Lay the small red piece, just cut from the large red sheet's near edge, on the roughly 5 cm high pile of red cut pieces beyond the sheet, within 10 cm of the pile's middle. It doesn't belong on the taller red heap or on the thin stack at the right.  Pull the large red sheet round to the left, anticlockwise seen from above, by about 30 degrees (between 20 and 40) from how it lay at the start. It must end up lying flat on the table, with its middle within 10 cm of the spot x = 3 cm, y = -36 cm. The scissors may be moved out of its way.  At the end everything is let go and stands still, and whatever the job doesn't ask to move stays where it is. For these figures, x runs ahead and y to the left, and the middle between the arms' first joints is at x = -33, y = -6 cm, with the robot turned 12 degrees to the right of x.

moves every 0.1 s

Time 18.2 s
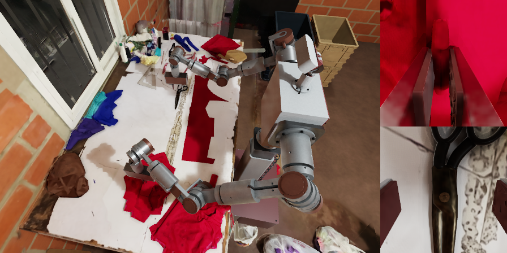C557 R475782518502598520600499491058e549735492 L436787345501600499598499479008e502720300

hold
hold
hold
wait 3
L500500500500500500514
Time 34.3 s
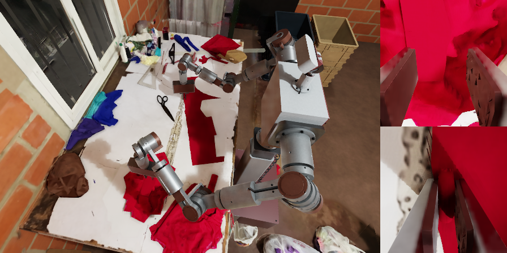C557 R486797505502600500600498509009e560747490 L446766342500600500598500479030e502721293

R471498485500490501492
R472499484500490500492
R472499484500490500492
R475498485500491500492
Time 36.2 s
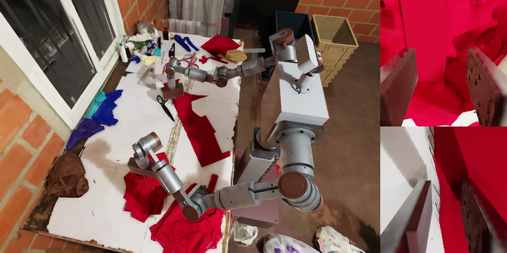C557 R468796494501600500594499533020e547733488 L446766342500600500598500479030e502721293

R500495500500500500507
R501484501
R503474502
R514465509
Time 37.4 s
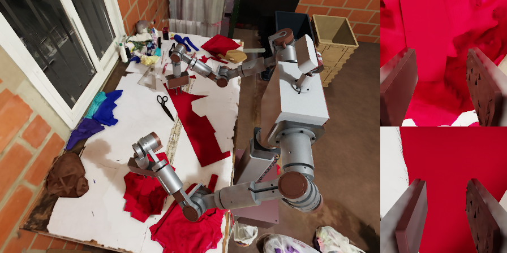C557 R477776501500600500594499533024e549736491 L446766342500600500598500479030e502721293

hold
hold
hold
hold
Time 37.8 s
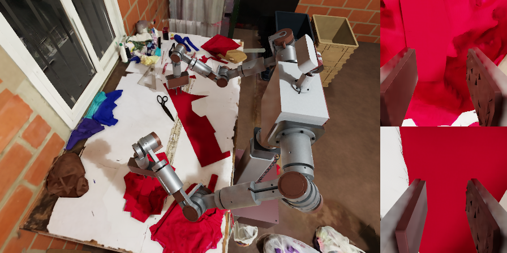C557 R477776501500600500594499533024e549736491 L446766342500600500598500479030e502721293

hold
hold
hold
hold
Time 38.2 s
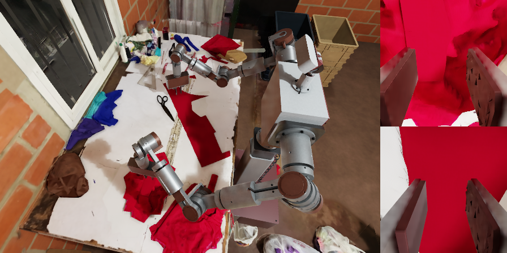C557 R477776501500600500594499533024e549736491 L446766342500600500598500479030e502721293

done
